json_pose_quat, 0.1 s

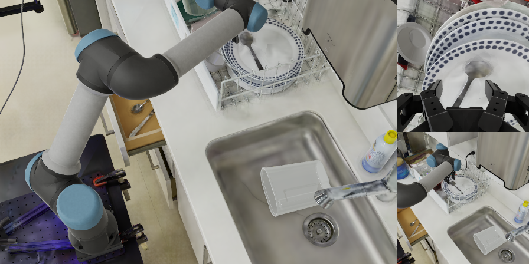R 659 416 150, 10 -16 -98, 92 38 3, 62. Camera 132 -587 1419, 17 47 -86, 94 -34 0
{"arm": {"position": [0.659, 0.416, 0.150], "rotation": [0.087, 0.554, 0.827, -0.038], "gripper": 0.062}}

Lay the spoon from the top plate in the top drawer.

{"arm": {"position": [0.664, 0.420, 0.149], "rotation": [0.081, 0.590, 0.802, -0.043]}}
